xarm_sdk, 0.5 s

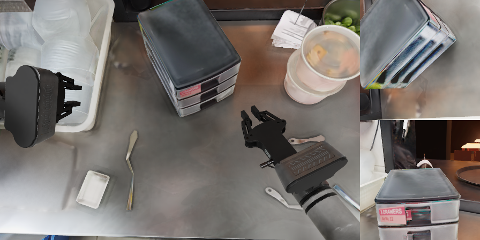R 381 -113 137, 85 42 -33, 44 -90 0, 18. L 386 238 215, 47 -24 -85, -85 15 -51, 25. Camera 147 -3 713, 36 6 -93, 3 -100 -5
right.set_servo_cartesian([381.0, -112.9, 136.7, 179.4, -70.8, 26.8])
right.set_gripper_position(242)
left.set_servo_cartesian([385.9, 238.4, 215.0, -149.2, -7.6, -104.4])
left.set_gripper_position(338)

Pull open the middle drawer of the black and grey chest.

right.set_servo_cartesian([378.0, -74.8, 110.6, 178.7, -70.3, 27.9])
right.set_gripper_position(226)
left.set_servo_cartesian([371.3, 197.3, 181.9, -170.7, 0.9, -150.6])
left.set_gripper_position(332)
